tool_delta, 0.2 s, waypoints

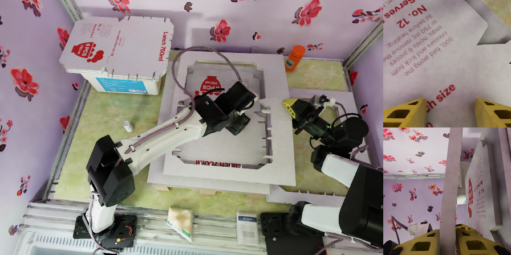R 281 596 350, -72 -2 70, -2 100 1, 10. L 138 646 333, 42 80 42, 70 0 -71, 41. Camera 803, -1 91 41, 100 2 0

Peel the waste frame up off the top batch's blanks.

R497506498500499500490 L492499501500496500499
